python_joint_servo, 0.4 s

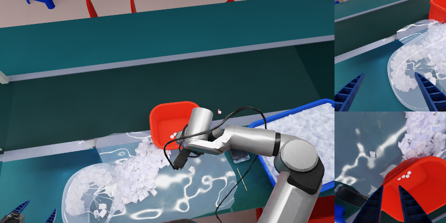R joints -94 -65 84 -107 90 -72 15, 396 -163 192, 9 3 -100, 65 76 8, 29. L joints 31 25 56 -124 -88 -77 -35, 251 418 207, 76 -31 -57, -40 -92 -4, 102. Camera 142 -36 1115, 42 -7 -90, -16 -99 0
right.servo_j([-1.645, -1.127, 1.467, -1.862, 1.565, -1.259, 0.268])
right.gripper.move(0.029)
left.servo_j([0.537, 0.432, 0.976, -2.163, -1.532, -1.341, -0.605])
left.gripper.move(0.102)

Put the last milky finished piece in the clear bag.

right.servo_j([-1.428, -1.042, 1.574, -1.838, 1.771, -1.115, 0.251])
right.gripper.move(0.030)
